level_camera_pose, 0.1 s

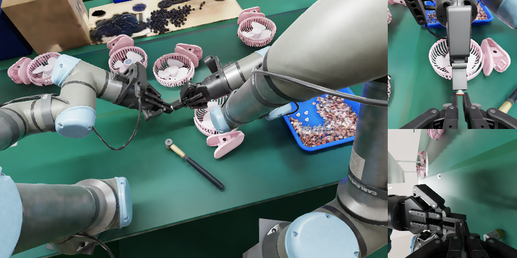R -94 594 456, -90 39 -17, 38 92 7, 5. L -122 603 451, 69 71 13, 17 1 -99, 11. Camera 738, -6 85 52, 100 7 0
R476649364410539483538592507005 L469651363569571513517501401011

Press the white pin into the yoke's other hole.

R477649364410539483538592507020 L470651363570571512516500401000
